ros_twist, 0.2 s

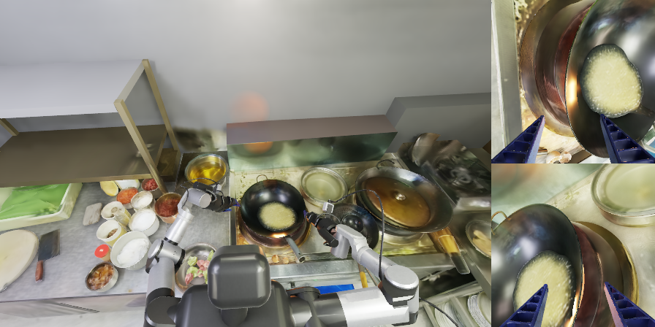R 471 -397 203, 83 11 -54, -17 -88 -44, 62. L 541 5 192, 29 -57 -77, 2 -80 60, 62. Camera -92 -43 1227, 68 -2 -73, -6 -100 -2

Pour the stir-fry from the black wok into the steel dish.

right_twist: {linear: {x: -0.028, y: -0.004, z: 0.033}, angular: {x: -0.02, y: -0.01, z: 0.01}}
right_gripper: {position: 0.068}
left_twist: {linear: {x: -0.011, y: 0.016, z: 0.040}, angular: {x: -0.04, y: 0.01, z: -0.01}}
left_gripper: {position: 0.068}
